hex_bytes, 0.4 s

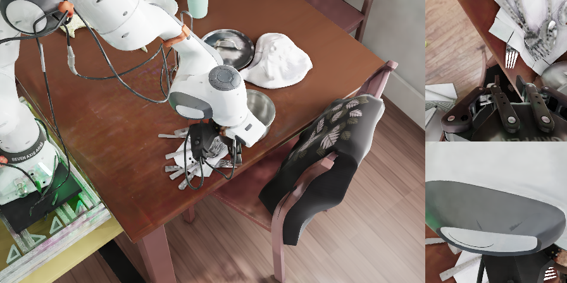R 63 1146 674, 10 99 0, -8 0 100, 35. Camera 1218, 0 85 53, 100 0 0

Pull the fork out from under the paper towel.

85A8499527FE800811989
